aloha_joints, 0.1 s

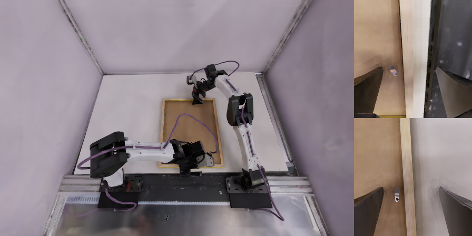R joints 14 152 136 -55 -46 -64, 518 -68 37, 5 75 -66, 100 -5 1, 86. L joints -73 100 58 -28 5 15, 90 -22 29, 1 -36 -93, -100 -1 -1, 85. Camera -120 10 856, 51 3 -86, 1 -100 -3
[-1.281, 1.744, 1.009, -0.483, 0.095, 0.259, 0.98, 0.244, 2.647, 2.371, -0.957, -0.796, -1.121, 0.99]

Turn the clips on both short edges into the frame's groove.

[-1.277, 1.764, 1.002, -0.472, 0.089, 0.266, 0.99, 0.240, 2.645, 2.329, -0.935, -0.790, -1.120, 0.99]
